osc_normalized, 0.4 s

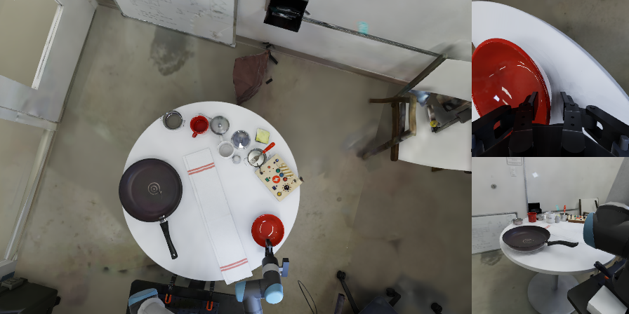R 479 -390 41, 47 13 -87, -84 -23 -49, 30. Camera 777 -140 1508, 5 1 -100, 28 -96 0

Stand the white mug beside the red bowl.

[-0.062, 0.059, 0.348, -0.003, 0.043, -0.036, 0.30]
